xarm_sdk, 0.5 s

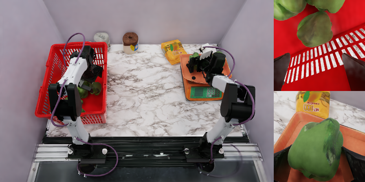R 502 -309 143, 89 31 -34, 36 -93 9, 86. L 365 289 120, 14 16 -98, 92 -38 7, 103. Camera -159 45 959, 49 0 -87, 0 -100 0
right.set_servo_cartesian([502.1, -308.6, 143.1, 164.7, -69.5, 35.3])
right.set_gripper_position(699)
left.set_servo_cartesian([364.6, 289.4, 120.5, 175.9, -11.6, 68.4])
left.set_gripper_position(845)

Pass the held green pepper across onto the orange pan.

right.set_servo_cartesian([498.4, -308.0, 132.8, 168.2, -67.7, 32.3])
right.set_gripper_position(395)
left.set_gripper_position(850)
